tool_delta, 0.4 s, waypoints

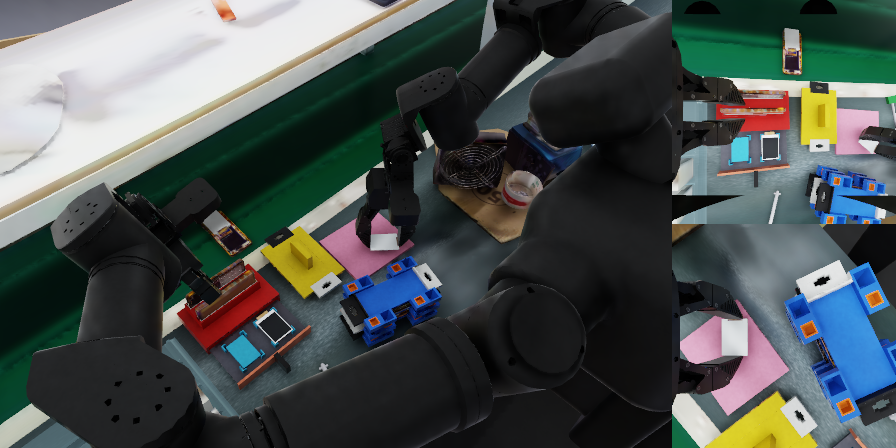R 100 835 657, 1 100 -3, -100 1 -5, 57. L -213 743 479, 17 96 24, 67 7 -74, 20. Camera 862, 0 77 64, 100 0 0

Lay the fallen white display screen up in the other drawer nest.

R547541434492558517495 L563562483554535537523
